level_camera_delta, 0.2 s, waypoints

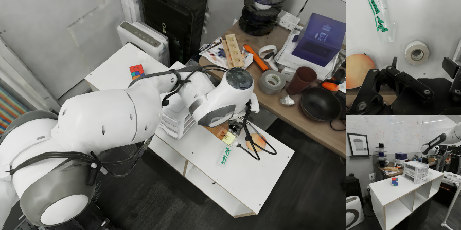R 192 785 355, 8 99 7, -76 1 66, 88. Camera 1142, 0 89 45, 100 0 0

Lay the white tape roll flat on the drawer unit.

R503528503502500500501
